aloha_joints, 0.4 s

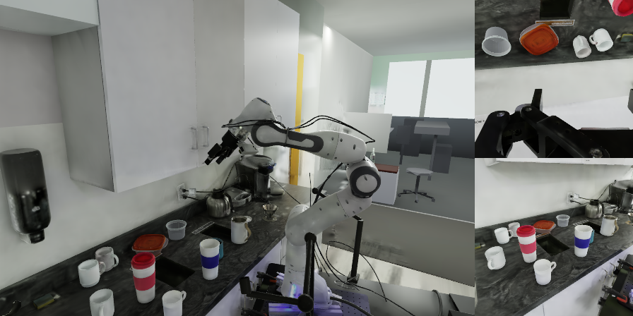R joints 1 -57 5 -136 5 119 16, 378 58 526, 64 6 -77, 13 97 18, 88. Camera -98 1135 817, 31 -92 -22, -95 -32 0
[0.016, -0.996, 0.085, -2.368, 0.083, 2.083, 0.272, 0.99]

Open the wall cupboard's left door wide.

[-0.029, -0.988, -0.016, -2.360, -0.042, 2.407, 0.079, 0.99]
